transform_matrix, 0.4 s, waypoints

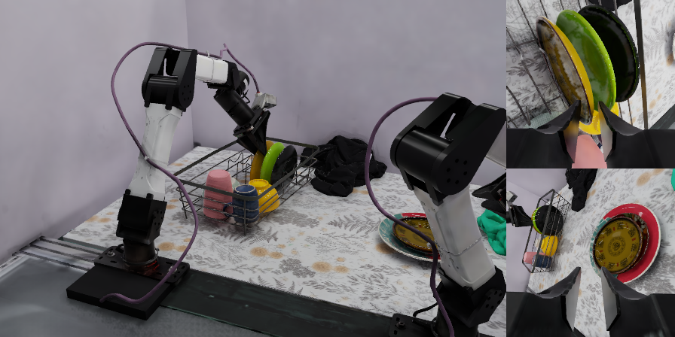R 253 -338 181, 83 49 -26, 15 -65 -75, 26. L 443 204 134, 27 -58 -76, -37 -80 48, 22. Camera -684 -224 579, 86 35 -38, 37 -93 0
right matrix: 0.537 0.147 0.831 0.253 -0.582 -0.649 0.490 -0.338 0.611 -0.746 -0.263 0.181; gripper: 0.026
left matrix: 0.887 -0.370 0.275 0.443 -0.151 -0.797 -0.584 0.204 0.435 0.477 -0.764 0.134; gripper: 0.022

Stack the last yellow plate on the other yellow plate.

right matrix: 0.537 0.144 0.831 0.253 -0.582 -0.650 0.489 -0.338 0.611 -0.746 -0.265 0.181
left matrix: 0.884 -0.374 0.279 0.443 -0.148 -0.792 -0.592 0.204 0.443 0.482 -0.756 0.141; gripper: 0.000
